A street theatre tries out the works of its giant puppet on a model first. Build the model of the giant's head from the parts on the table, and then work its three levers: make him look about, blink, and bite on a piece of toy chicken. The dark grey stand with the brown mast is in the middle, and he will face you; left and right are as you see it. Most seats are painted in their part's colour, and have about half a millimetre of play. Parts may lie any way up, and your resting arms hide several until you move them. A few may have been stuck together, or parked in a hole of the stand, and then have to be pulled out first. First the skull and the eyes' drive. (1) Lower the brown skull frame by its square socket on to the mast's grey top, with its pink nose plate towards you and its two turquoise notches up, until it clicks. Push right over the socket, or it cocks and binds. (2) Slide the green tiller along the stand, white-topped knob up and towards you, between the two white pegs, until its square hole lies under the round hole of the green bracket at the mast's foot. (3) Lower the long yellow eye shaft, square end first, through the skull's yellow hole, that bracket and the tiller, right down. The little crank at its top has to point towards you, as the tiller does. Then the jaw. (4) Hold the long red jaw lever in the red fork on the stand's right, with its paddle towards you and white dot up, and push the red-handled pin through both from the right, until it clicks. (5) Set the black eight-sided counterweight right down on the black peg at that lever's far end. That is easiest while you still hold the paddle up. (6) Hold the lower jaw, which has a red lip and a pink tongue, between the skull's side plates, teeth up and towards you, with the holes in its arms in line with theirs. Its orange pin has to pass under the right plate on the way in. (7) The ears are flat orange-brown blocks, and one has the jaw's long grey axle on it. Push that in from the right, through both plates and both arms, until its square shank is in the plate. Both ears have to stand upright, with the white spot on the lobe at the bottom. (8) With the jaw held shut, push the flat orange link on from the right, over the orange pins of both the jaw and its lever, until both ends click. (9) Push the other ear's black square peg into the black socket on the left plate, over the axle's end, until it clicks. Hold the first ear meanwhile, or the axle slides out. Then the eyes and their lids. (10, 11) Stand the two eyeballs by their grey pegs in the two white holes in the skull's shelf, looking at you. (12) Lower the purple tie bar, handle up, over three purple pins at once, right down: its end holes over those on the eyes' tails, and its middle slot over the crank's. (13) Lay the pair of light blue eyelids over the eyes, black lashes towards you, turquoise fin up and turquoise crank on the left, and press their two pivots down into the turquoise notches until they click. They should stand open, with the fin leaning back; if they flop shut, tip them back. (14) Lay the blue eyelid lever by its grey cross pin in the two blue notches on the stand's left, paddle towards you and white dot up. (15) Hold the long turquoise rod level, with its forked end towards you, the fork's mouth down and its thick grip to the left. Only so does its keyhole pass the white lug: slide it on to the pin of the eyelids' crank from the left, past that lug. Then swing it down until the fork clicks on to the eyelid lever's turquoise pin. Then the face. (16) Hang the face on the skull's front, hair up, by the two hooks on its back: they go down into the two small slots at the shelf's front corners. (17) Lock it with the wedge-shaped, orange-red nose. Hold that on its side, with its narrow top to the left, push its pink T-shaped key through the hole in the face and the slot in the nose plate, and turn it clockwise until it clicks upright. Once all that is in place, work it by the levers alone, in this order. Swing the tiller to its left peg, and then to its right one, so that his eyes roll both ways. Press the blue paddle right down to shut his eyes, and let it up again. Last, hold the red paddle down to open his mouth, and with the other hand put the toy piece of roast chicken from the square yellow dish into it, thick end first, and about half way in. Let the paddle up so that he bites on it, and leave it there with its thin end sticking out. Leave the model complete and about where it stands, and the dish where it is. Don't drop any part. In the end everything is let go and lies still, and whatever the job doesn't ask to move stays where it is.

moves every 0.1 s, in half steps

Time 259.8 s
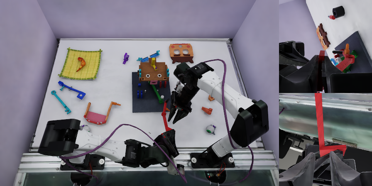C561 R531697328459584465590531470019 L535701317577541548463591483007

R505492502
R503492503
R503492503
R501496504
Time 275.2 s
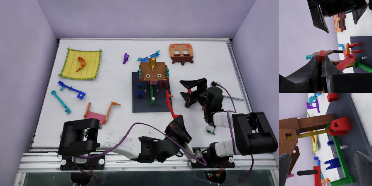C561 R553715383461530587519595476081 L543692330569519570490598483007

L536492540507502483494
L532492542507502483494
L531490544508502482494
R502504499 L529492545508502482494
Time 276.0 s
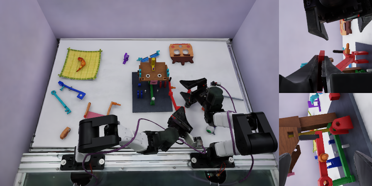C561 R553714382460529587519595477081 L547698342568511573495599490007

L514492546513502483494
L512492547514502485494
L510496545514504485494
L509500543512504487494
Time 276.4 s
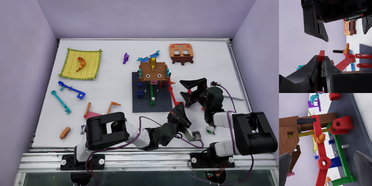C561 R553714382460529587519595477081 L547701350567505574499600495007

L500502547510504488494
L490504548507504491494
L477502555506504492494
L465508557504504494494
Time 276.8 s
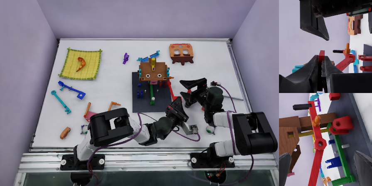C561 R553714382460529587519595476081 L545702359567500575502600498007

L463518551
L465522544502504499494
L482514526
L494510508501506497494
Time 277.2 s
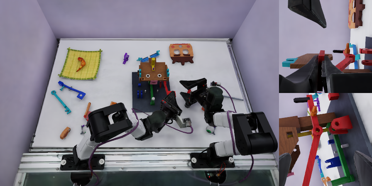C561 R553714382460530587519595476081 L540703366566500576502600498007

L501508497501506497494
L501508496
L501508496
L501508496
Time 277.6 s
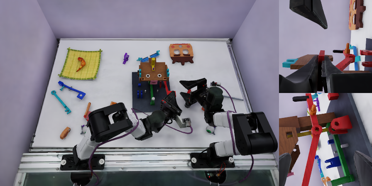C561 R553715382460530587519595476081 L540704366567499575503600499007

L499508498
L499506498
hold
hold
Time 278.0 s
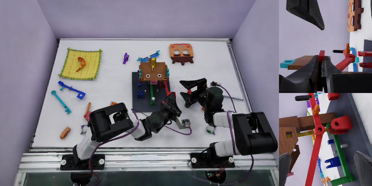C561 R553715382460530587519595476081 L540705365568499574503600499007

hold
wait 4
L499506503
L497510503500498500494
L498516505
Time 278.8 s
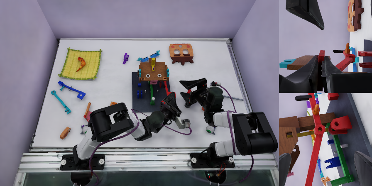C561 R553715382460530587519595476081 L540705366568499574503600499007

L498520505
L498516505500496500494
L499508503
hold
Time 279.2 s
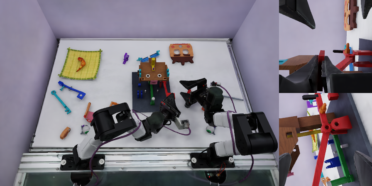C561 R553715382460530587519595476081 L540709366567500574502600498007

L500492500
L500492500
L500494500
L500494500
L501494502
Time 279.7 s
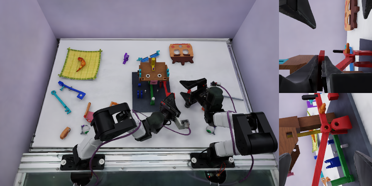C561 R553715382460530587519595476081 L540708366567500574502600498007

L502496499
L502496499
L502496499
L503496501
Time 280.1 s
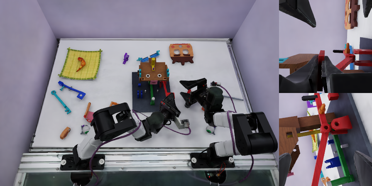C561 R553714382460530587519595476081 L540708366566500575502600498007

L503496501
L503496501
L503496501
L503496501
L504496501
L503496501
L503496501
L503496501
L502498499
L502498499
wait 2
L502504499
L502508499501500497494
L502514499
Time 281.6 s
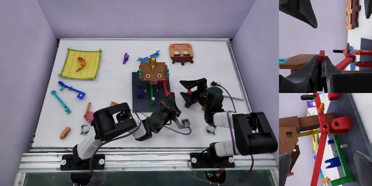C561 R553715382460530587519595476081 L540708367566499575503600499007

L500520500
L499520498
L497510499
L498510501
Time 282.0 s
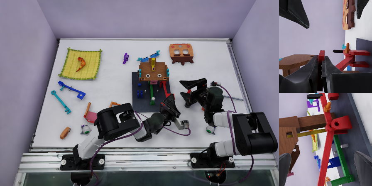C561 R553715382460530587519595476081 L540711366566499575503600499007

L498512501
L498518501500498500494
L499516498
L500508500
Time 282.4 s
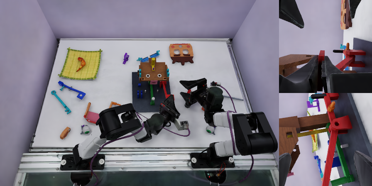C561 R553715382460530587519595476081 L540714367566499575502600499007

hold
hold
hold
L497504499
